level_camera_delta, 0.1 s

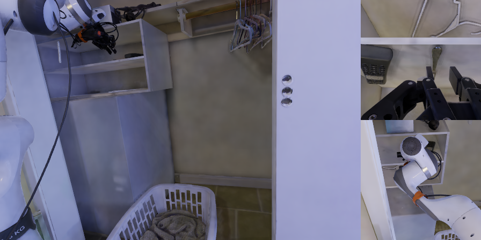R -369 -218 1063, 21 67 71, -96 -1 29, 28. Camera 835, -2 20 98, 99 10 0

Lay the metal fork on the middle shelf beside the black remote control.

R489491464499500499499
